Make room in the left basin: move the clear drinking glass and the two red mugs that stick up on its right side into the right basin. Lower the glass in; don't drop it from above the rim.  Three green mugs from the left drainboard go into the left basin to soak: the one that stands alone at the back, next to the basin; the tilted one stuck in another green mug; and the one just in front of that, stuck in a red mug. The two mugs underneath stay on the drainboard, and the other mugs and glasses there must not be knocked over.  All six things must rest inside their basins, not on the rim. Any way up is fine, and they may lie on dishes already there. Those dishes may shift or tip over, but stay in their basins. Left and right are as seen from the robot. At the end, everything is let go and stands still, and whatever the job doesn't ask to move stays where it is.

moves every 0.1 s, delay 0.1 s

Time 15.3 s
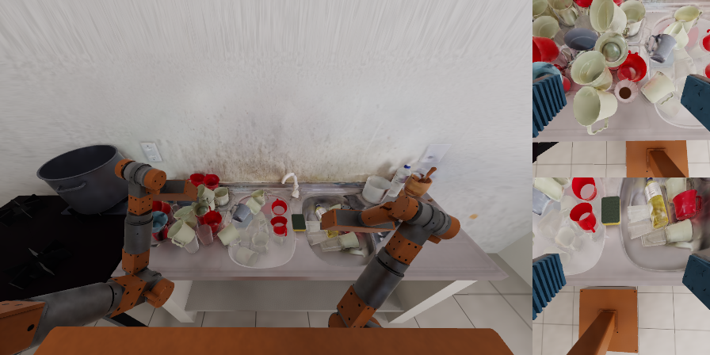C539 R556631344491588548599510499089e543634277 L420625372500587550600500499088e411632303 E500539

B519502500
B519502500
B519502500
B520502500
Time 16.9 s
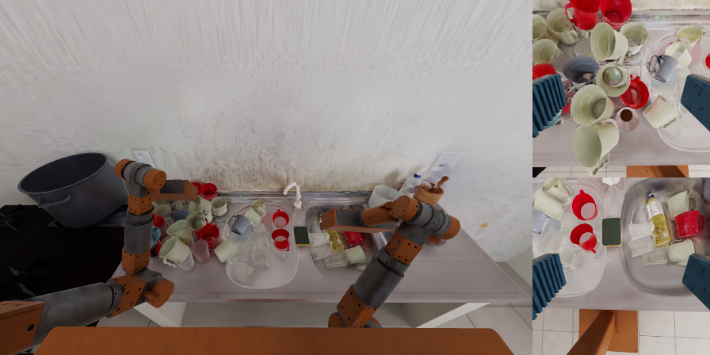C540 R558633341491588548599510499089e545636274 L421627368500587550600500499088e413633300 E500539

B519502500
B519502500
B519502500
B519502500
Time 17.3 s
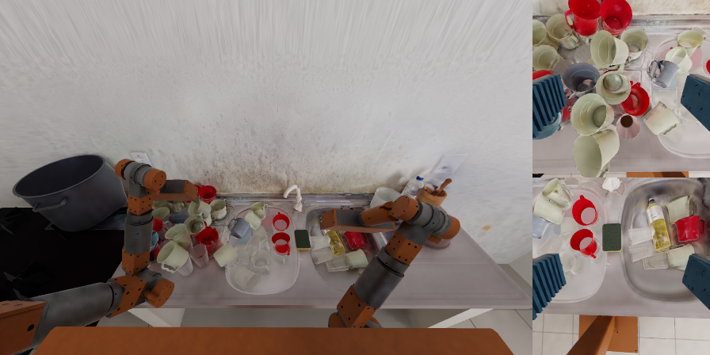C540 R559634344492588548599510498089e545637276 L423628372501587550600500498088e414635303 E500539

B519502500
B514501500
B509501500
hold
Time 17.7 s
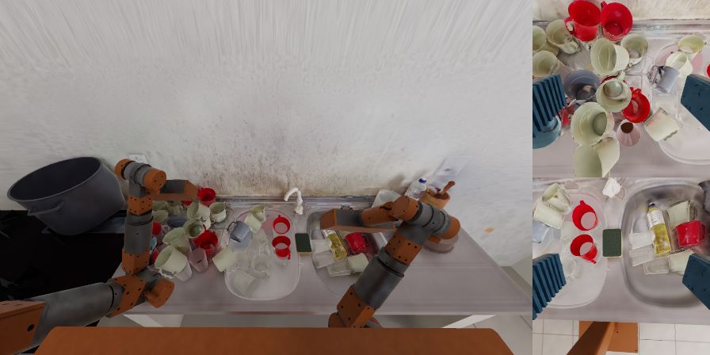C539 R557630347491588548599510499089e544633279 L421624374500587550600500499088e412630305 E500539

hold
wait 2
R499501503499500500500e500499502
R496506508498500500500e500499503
R493513515496499499500e501499503
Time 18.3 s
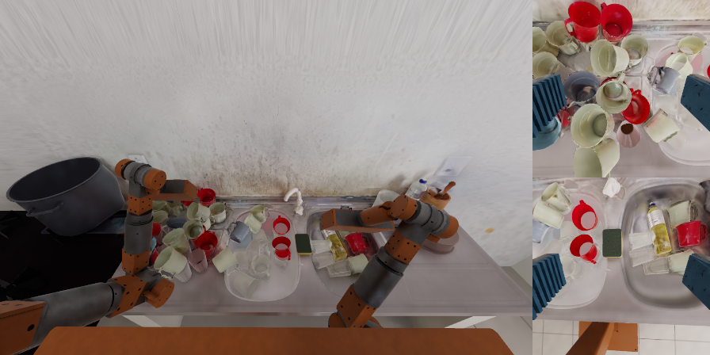C539 R556633343491588546599510499089e544635276 L420626370500587550600500499088e412633301 E500539

R488520521494499499500e500498505
R484525525493499500500e500497506
R480531527491499500500e500496507
R477537527491499499500e500496508
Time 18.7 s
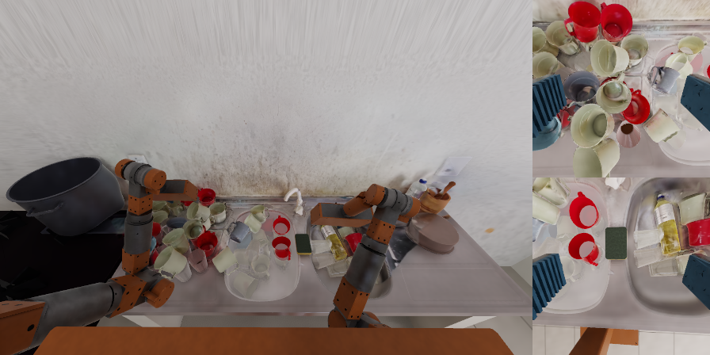C539 R550642353491592538600510499089e544634277 L420626370500587550600500499088e412633301 E500539

R473541525491498499500e501496507
R471545520490498499500e501496508
R471546515490498499500e500495509
R472545510490498499500e500495508
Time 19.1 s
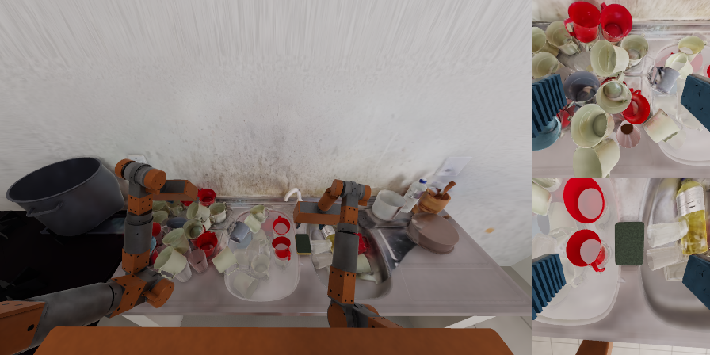C539 R539660363492597524600508500089e544633280 L420626370500587550600500499088e412633301 E500539

R474542506491499500500e500496507
R477538502493499500500e501497506
R481532499494499499500e501498504
R486524497495499499500e500498503
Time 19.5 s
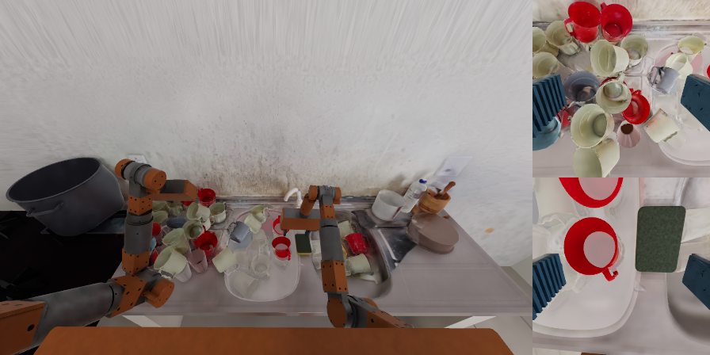C539 R528678365492599512600508501089e544631283 L420626370500587550600500499088e412633301 E500539

R492514497e500499502
R497505499e500500500
hold
hold
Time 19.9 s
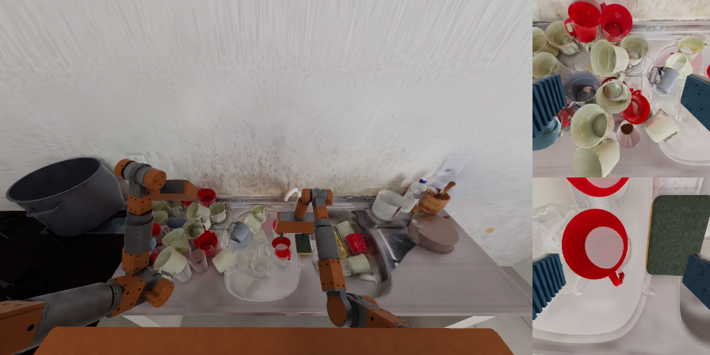C539 R525683365493599510600507501089e544631284 L420626370500587550600500499088e412633301 E500539

hold
hold
R500506501499500500460
R500512501499501500460
R501511501500501500460
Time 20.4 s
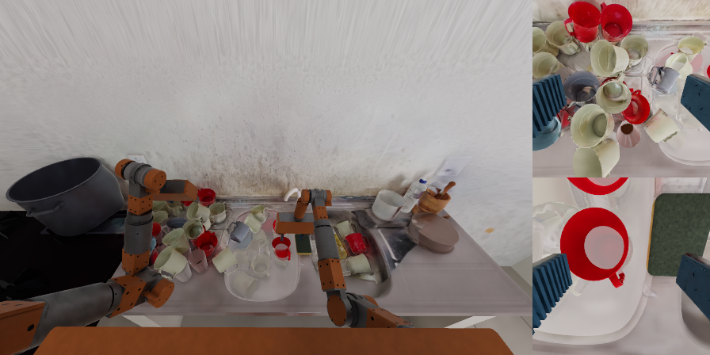C539 R525685365493599509600507501073e544631284 L420626370500587550600500499088e412633301 E500539

R501511501500500500460
R500513501500500500472e509505502
R500512501499500501485e510505502
R502513501499500500495
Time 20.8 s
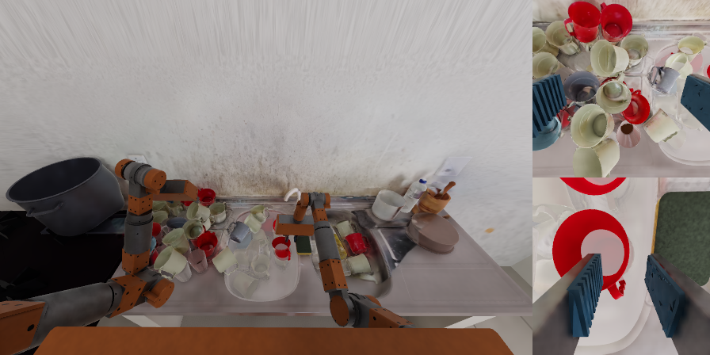C539 R525689366492599509600508500030e546632284 L420626370500587550600500499088e412633301 E500539

R501513501
R500511500
R499511501
R499514501
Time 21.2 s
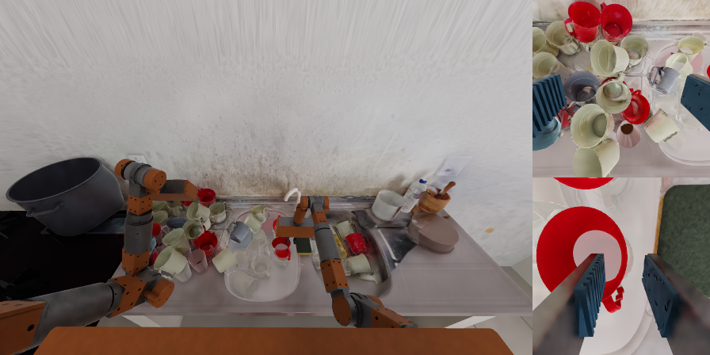C539 R525694366492599509600508501027e548632285 L420626370500587550600500499088e412633301 E500539

R500515501
R500514501
R499514501
R499511500
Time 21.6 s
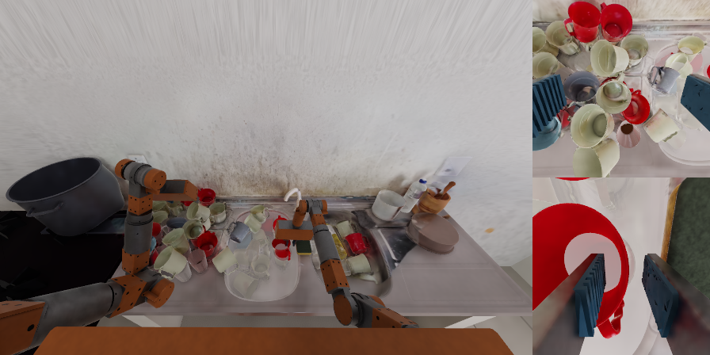C539 R525700367492599509600508501027e549633285 L420626370500587550600500499088e412633301 E500539

R500509500e507503502
R500505501500500500473e506502502
R502502501500500500473
R500500500500500500483
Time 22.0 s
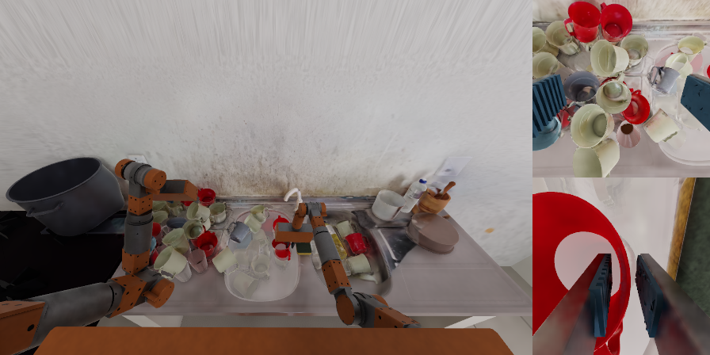C539 R525703367492599508600508500012e551634285 L420626370500587550600500499088e412633301 E500539

R500500500500500500494
R500500500500500500494
R500500500500500500494
R499495501
R499489503
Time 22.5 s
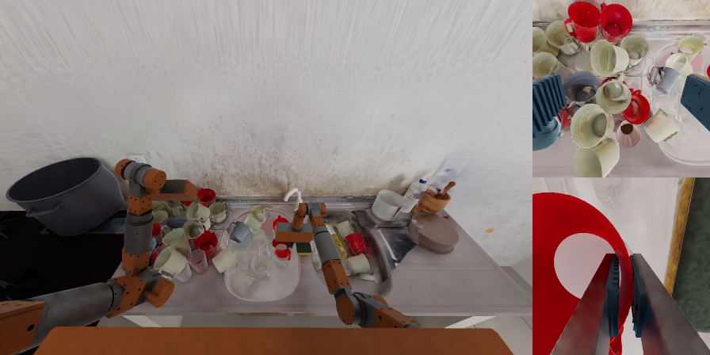C539 R525703367492599508600508500007e551633285 L420626370500587550600500499088e412633301 E500539

R499486504
R499486504
R499487504
R500486503
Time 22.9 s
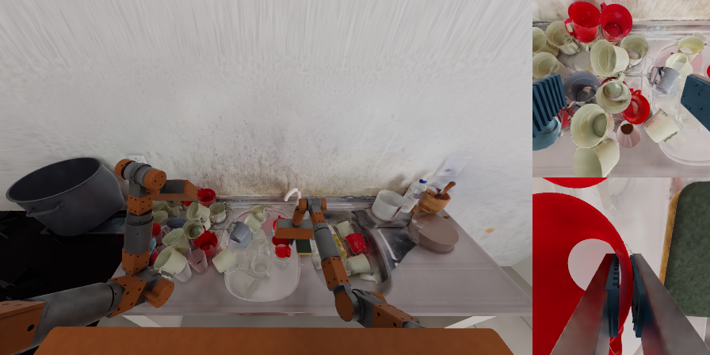C539 R524698368492599508600508500007e550632287 L420626370500587550600500499088e412633301 E500539

R501486501
R501486501
R501486501
R502486500
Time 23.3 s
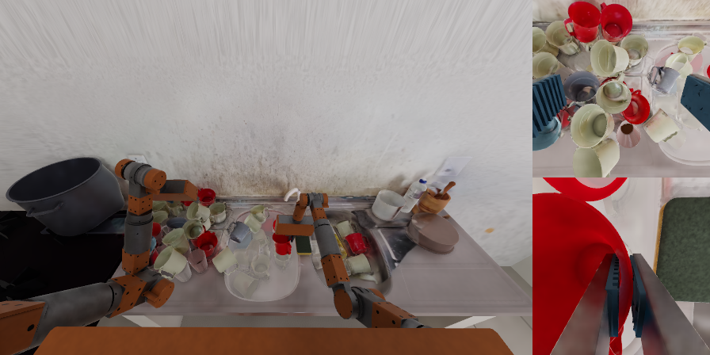C539 R525692369492599508600508500007e549631288 L420626370500587550600500499088e412633301 E500539

R503487498
R503487498
R503487499e505501503
R503487499e506501503
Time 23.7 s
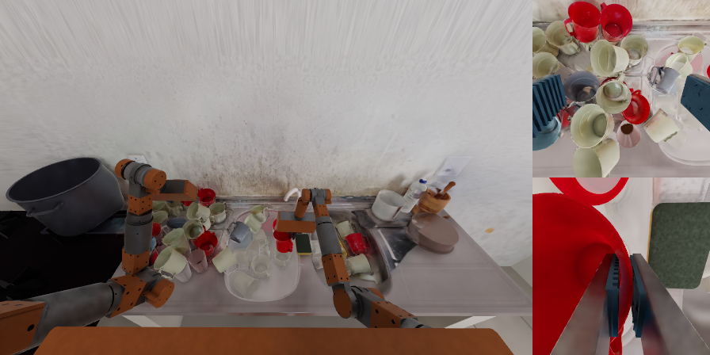C539 R525686368492599508600508500007e549631288 L420626370500587550600500499088e412633301 E500539

R505487499
R504486498
R504486498
R502492499
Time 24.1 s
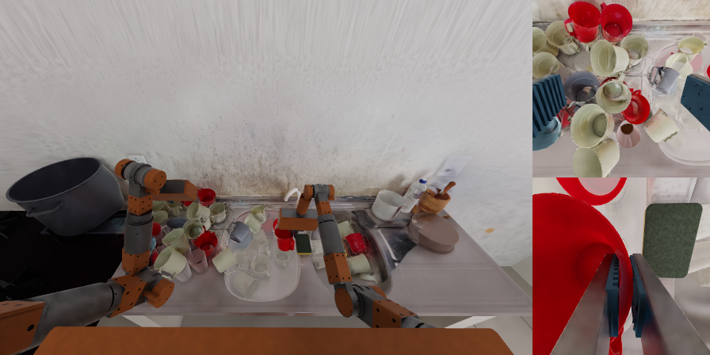C539 R527681367492599508600508500007e550631289 L420626370500587550600500499088e412633301 E500539

hold
hold
hold
R503501499e502502499
R513503496501500503494e508509494
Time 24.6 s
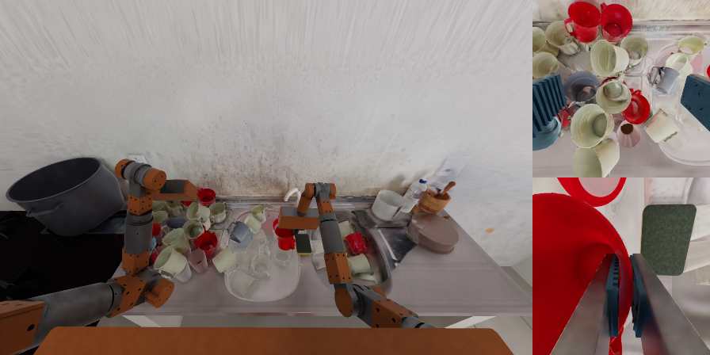C539 R527679367492599508600508500007e551632288 L420626370500587550600500499088e412633301 E500539

R526505492502501506494e516518486
R539507486503502507494e523524479
R549506481504502507494e529528473
R558503475506501506494e533530467
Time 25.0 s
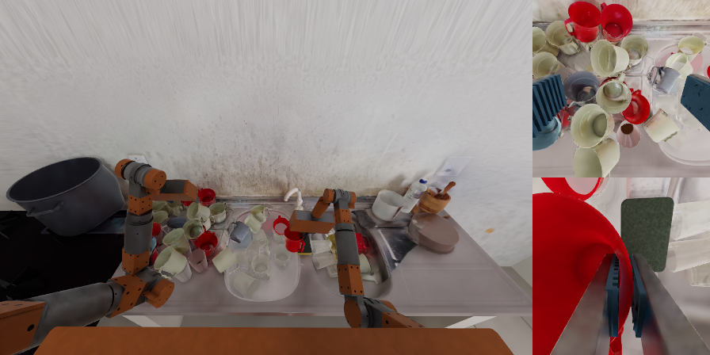C539 R539680363483598513599517500007e558639282 L420626370500587550600500499088e412633302 E500539

R562499470509499504494e534529461
R563496464510498501494e536527457
R559492461510497498494e535522457
R550489462509496496494e531517460
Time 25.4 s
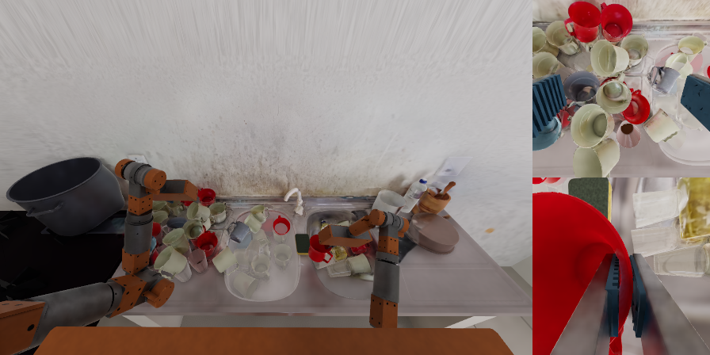C539 R564678350478594525597522506007e572650266 L420626370500587550600500499088e412633302 E500539

R541488464508495496494e527512464
R529490472506496496494e521508472
R517494483503498497494e513504483
R507498493e505502493
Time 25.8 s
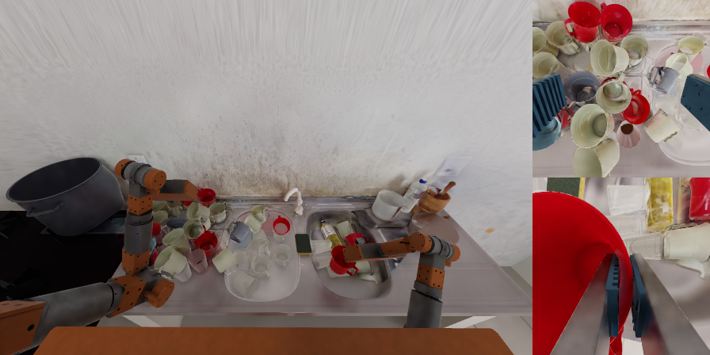C539 R579673336481592534598515514007e582655253 L420626370500587550600500499088e412633302 E500539

R502500499
hold
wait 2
R502505498
R505511497
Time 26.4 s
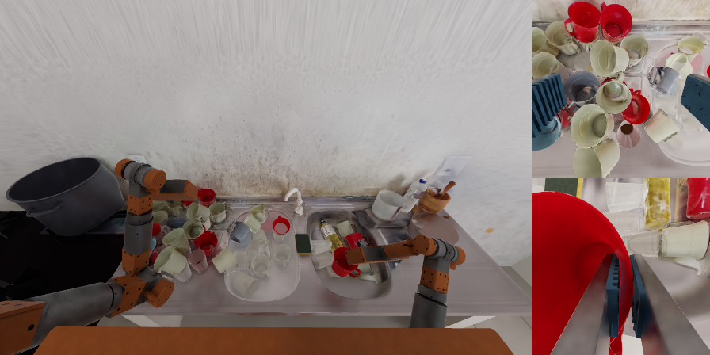C539 R580673335481592534598515515007e583655251 L420626370500587550600500499088e412633302 E500539

R506513496
R506513496
R505512496
R505513496
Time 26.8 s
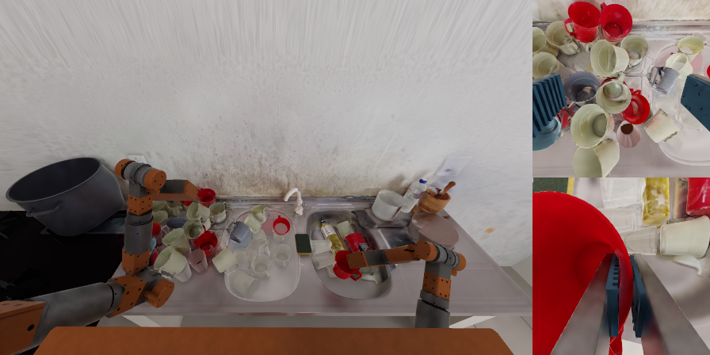C539 R582678334481592534598515515007e584656247 L420626370500587550600500499088e412633302 E500539

R505513496
R505513496
R505514497
R505513497
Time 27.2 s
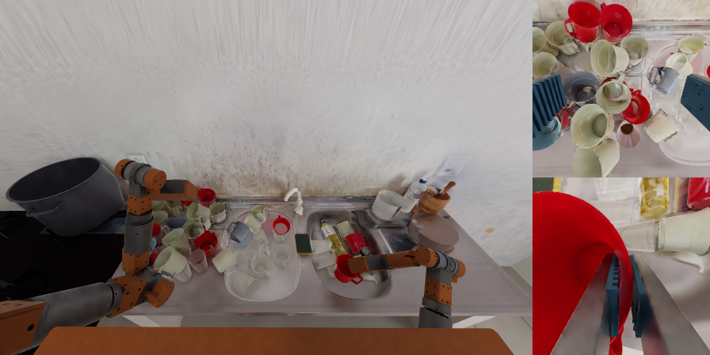C539 R584683333481592534598515515007e584656243 L420626370500587550600500499088e412633302 E500539

R503513497
R502514498
R501515498
R501515498
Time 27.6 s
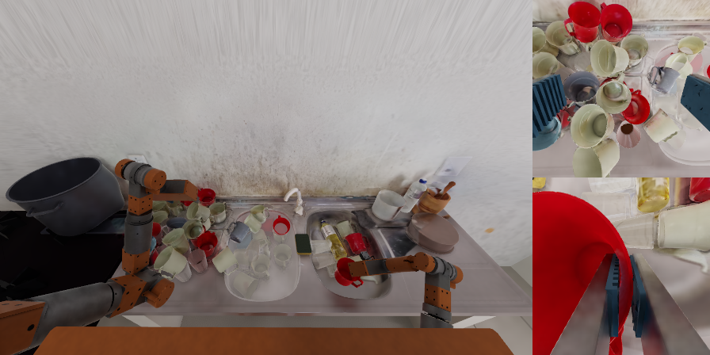C539 R586689332481592534598514515007e585656239 L420626370500587550600500499088e412633302 E500539

R501513498
R501513499
R500514500
R500515499
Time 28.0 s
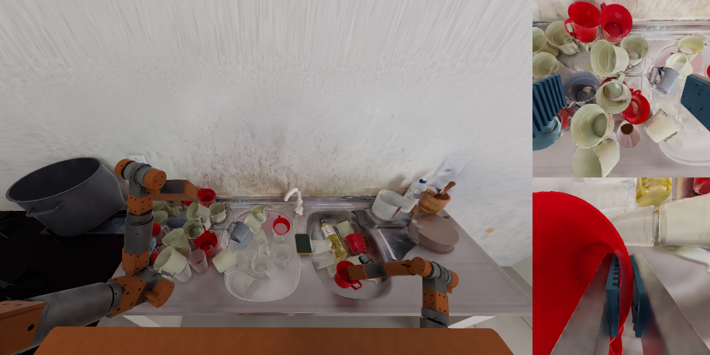C539 R587694332481592534598514515007e585656236 L420626370500587550600500499088e412633302 E500539

R500514499
R500515499
R499514499
R499514499
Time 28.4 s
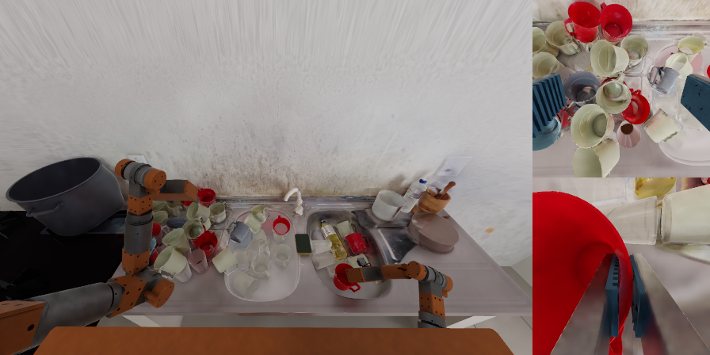C539 R587700332481592534598514514007e584656234 L420626370500587550600500499088e412633302 E500539

R500514500
R500515499
R500515499
R500514499
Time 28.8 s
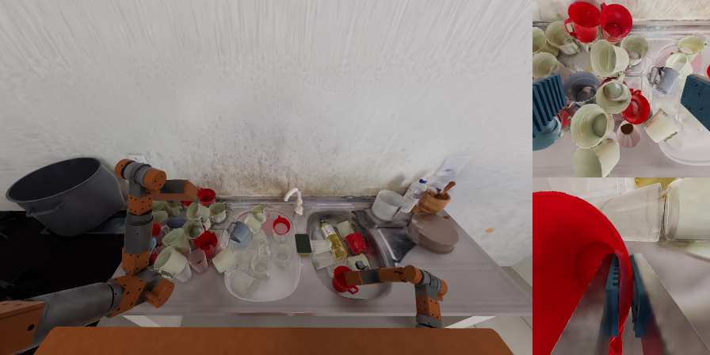C539 R587706332481592534598514514007e584656232 L420626370500587550600500499088e412633302 E500539

R500514500
R499514499
R499514499
R500514499
